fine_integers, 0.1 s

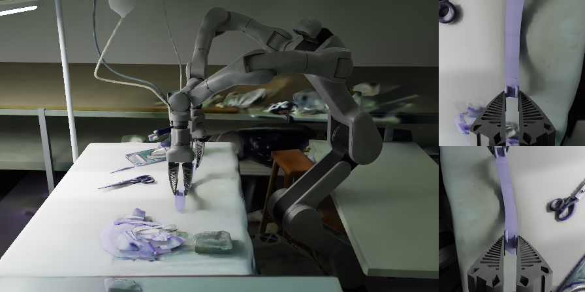R 439 -185 59, 11 16 -98, 83 -56 0, 33. L 568 66 61, 8 19 -98, -92 39 0, 35. Camera 991 1617 826, -33 -88 -34, -94 35 0
43929,-18458,5931,-26894,-14229,-2602,3321,56802,6649,6123,-16372,24643,1702,3501

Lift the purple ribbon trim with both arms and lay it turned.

43905,-18953,4311,-26846,-14249,-2563,2725,56435,6436,4446,-16583,24506,1723,2964
